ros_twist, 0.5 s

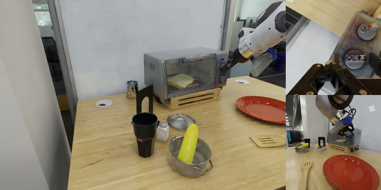R 622 -347 181, 61 -49 -62, 21 86 -46, 56. Camera 308 528 407, 66 -63 -41, -70 -72 -3

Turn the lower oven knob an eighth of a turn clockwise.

twist: {linear: {x: -0.071, y: 0.032, z: -0.015}, angular: {x: -0.21, y: 0.03, z: -0.05}}
gripper: {position: 0.055}
